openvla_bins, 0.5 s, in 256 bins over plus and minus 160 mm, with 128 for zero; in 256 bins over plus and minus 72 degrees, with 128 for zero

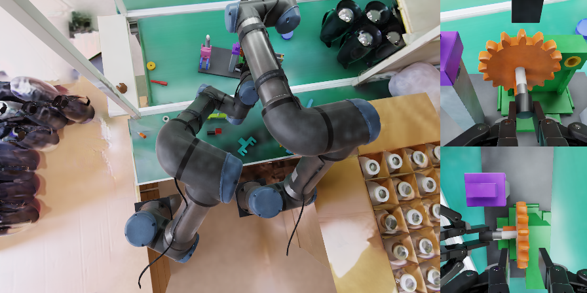R 149 -468 888, -10 15 98, 13 -98 16, 33. L 135 -391 963, 9 -66 74, 99 16 3, 19. Camera 994, 8 -15 -99

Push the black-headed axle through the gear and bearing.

128 128 128 128 128 128 97 129 125 128 128 129 129 0
